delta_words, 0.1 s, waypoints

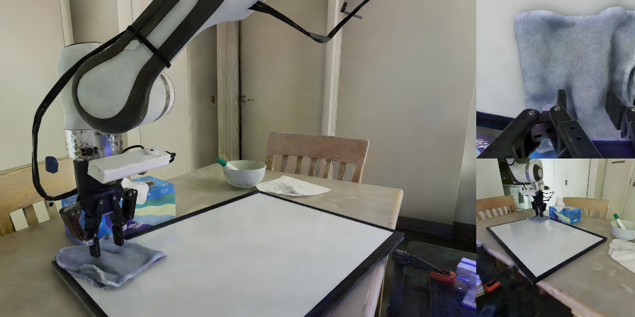R -239 278 525, 3 100 -1, -54 1 -84, 45. Camera 325, 0 21 98, 100 0 0

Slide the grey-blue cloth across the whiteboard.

R left 4 down 16 tipleft 1 open 1
